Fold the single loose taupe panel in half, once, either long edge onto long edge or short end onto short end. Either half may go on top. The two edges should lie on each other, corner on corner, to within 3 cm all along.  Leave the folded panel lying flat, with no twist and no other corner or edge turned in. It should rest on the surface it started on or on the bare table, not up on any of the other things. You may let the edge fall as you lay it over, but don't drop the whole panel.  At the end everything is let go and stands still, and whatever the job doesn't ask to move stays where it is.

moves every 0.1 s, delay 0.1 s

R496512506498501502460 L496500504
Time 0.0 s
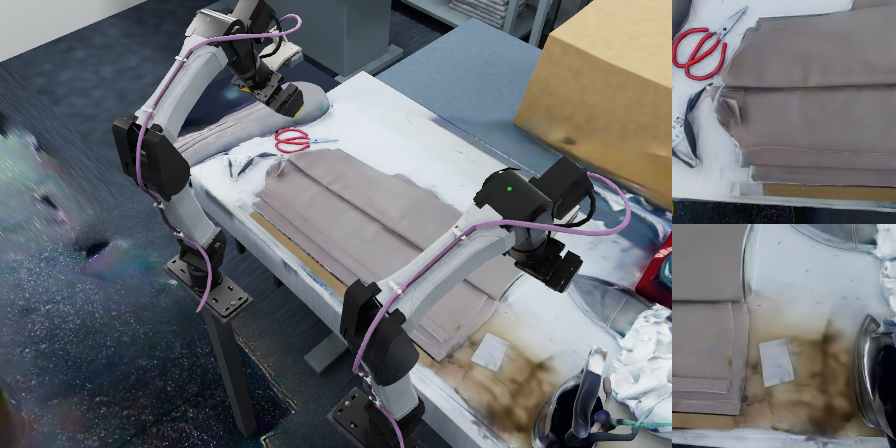C549 R579698400537588530572493431093 L469701497536586535571499429094

R493523513497501504460 L491500508
R490534518495502505460 L487500513
R491535521496503505474 L486500514
R494534522496505504484 L489499513499503499500
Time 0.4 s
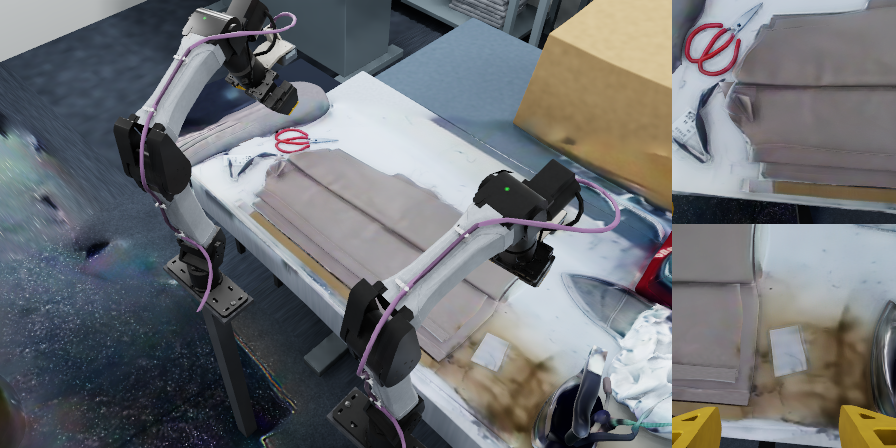C549 R575707403530592526574494433039 L465701500534587537573500432094

R499522516498506502500 L495496508500504498500
R500524516498506502500 L495494507501505497500
R499528516497506502500 L493492508501505497500
R495537518496505504500 L489491512501504497500
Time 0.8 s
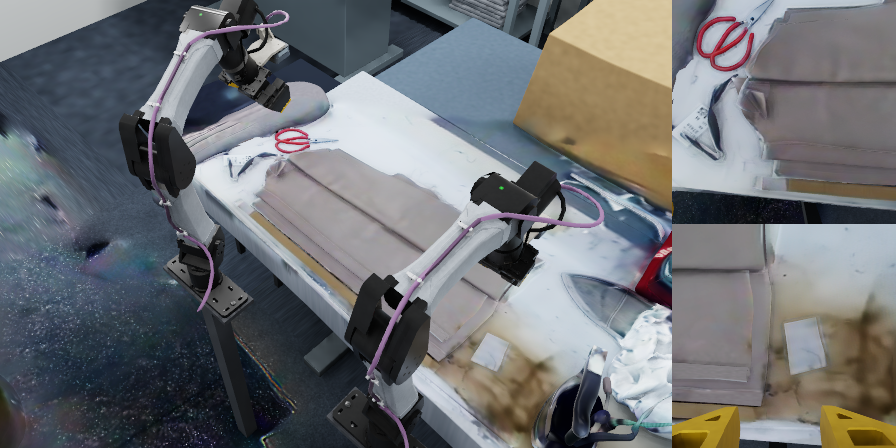C549 R573716408526594520573495432029 L460703504533587536573500432094

R498528515497505503500 L494492509501505497500
R499528514497505503500 L494494507500505497500
R499529514496506503500 L492494508500505497500
R495538516494505506500 L488493512500504497500
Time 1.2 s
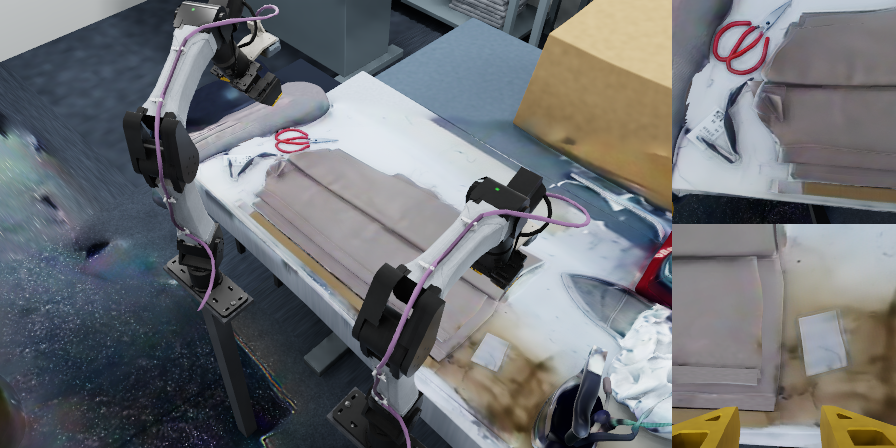C549 R571727412522596515571495430029 L456702508533587537573501432094

R496530512495504505500 L492494507499504498500
R497530510496505505500 L492495506499505498500
R497532510496505505500 L491495507499505498500
R495538510494505506500 L487495510499504497500
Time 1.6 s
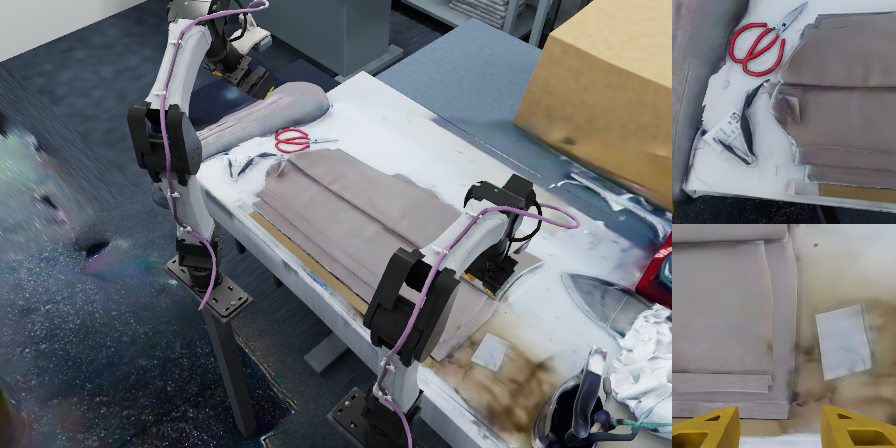C549 R570737416516598508570495429029 L451702513533587537573501432094

R495533509494503506500 L491496507499504497500
R496527506495503505500 L494496505498505497500
R498522505497503504500 L496494504499505497500
R497522503496503505500 L495494504499505497500
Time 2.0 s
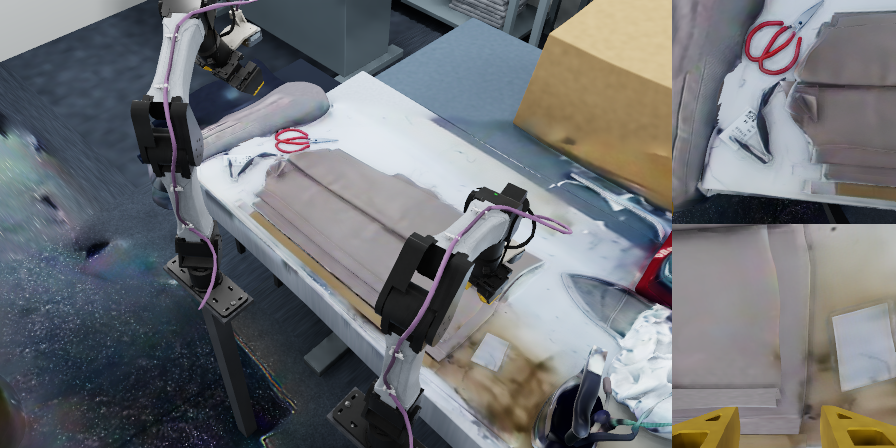C549 R569748418510599502569494427029 L446702518533587537573501432094

R495522502496503505500 L496496502499504497500
R495519501496503505500 L498496501498504497500
R494515500497502505500 L500495500498504496500
R494513501497502504500 L500495500499504496500
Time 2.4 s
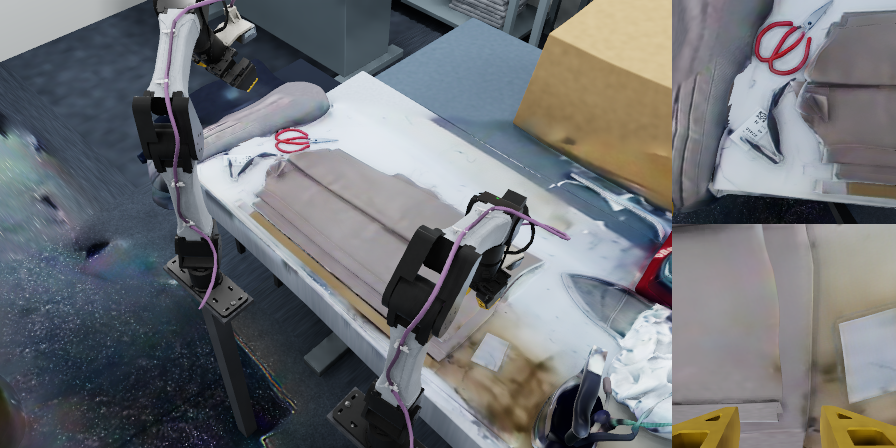C549 R570753419507600498567494426029 L443702521533587537573502431094

R494513500497502504500 L500496499498503496500
R493514500497502505500 L501496498498503497500
R493514499497501505500 L501496499498503497500
R493511499497501505500 L502496498498503497500
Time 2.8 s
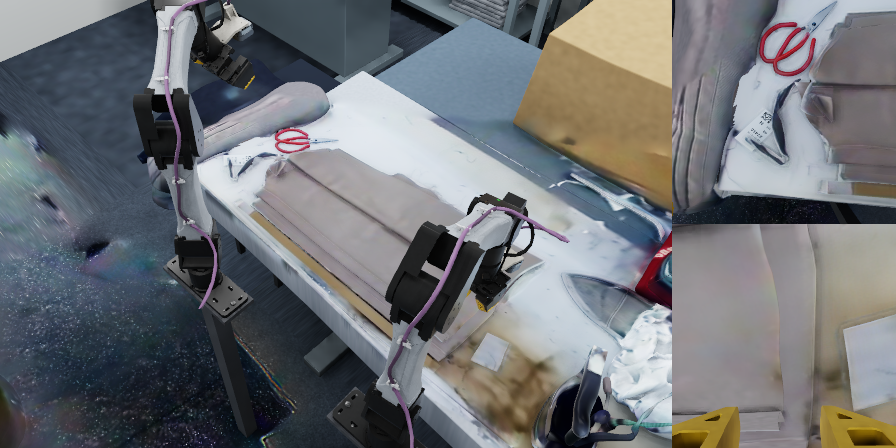C549 R570756419506600497567493426029 L442702522533587537572502431094

R493507499498501504500 L503496496499503496500
R493505499499501504500 L504496495499503496500
R493504499499501503500 L505496495499502496500
R493504499499501503500 L505496495499502497500
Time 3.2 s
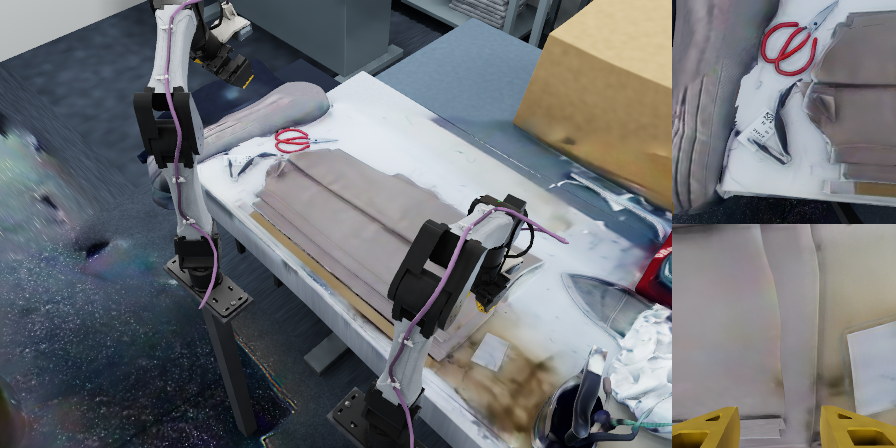C549 R570758419506600496567494426029 L441702523533587536572501431094

R493504499499501503500 L505496495499502497500
R493503499499501503500 L504496495499502497500
R495503499499501503500 L503497496
R496502498 L502498498
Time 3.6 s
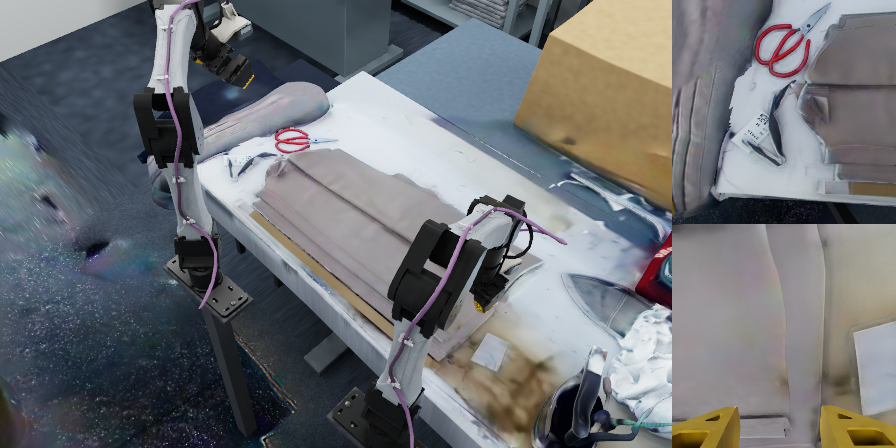C549 R570758420504600497566495425029 L442701522536586535571499430094

R497501498
R498500497
R499500497
R499500497
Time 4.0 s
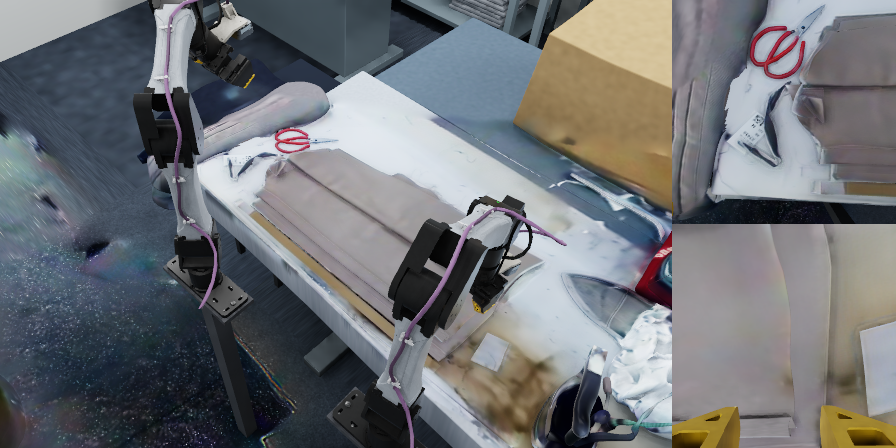C549 R569759420503600496566495425029 L442701521537586535571498429094

R499500498
R499500497
R499500498
R499500498
R499500498
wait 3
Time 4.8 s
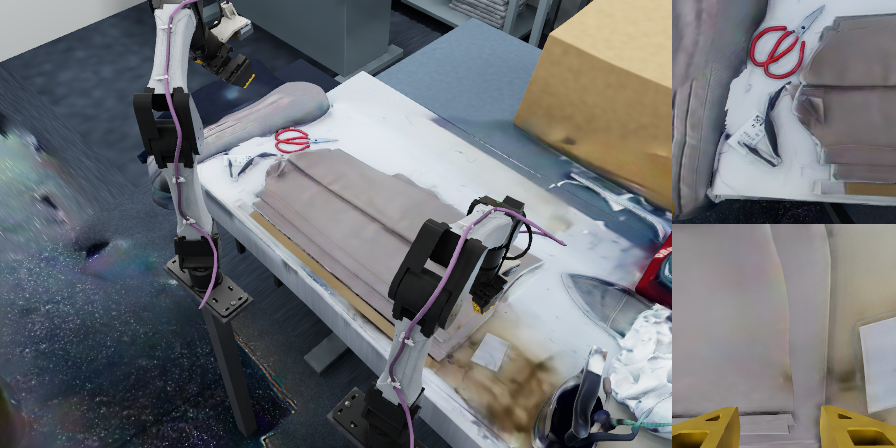C549 R569759419502600496566495425029 L442701521537586535571498429094

hold
R500510500
R500518501
R501523502
R504521508502499497500
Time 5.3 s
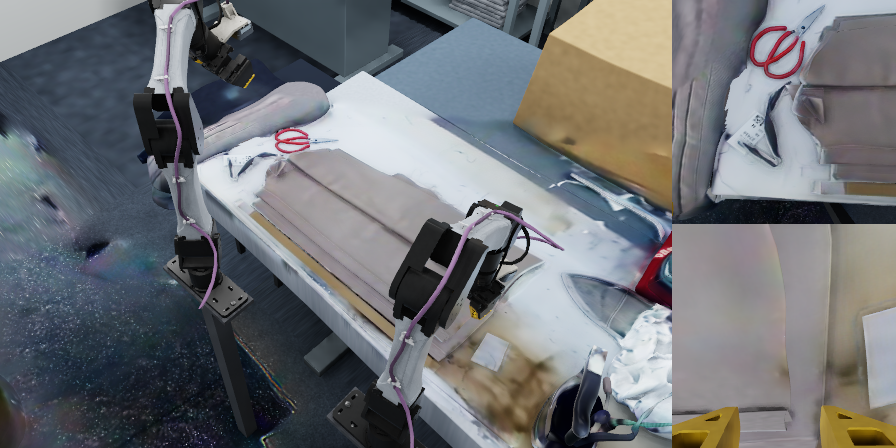C549 R567762417500600492566494425029 L442701521537586535571498429094

R507516512505499496500
R508512513505500495500
R509511512505500496500
R508510512505500496500
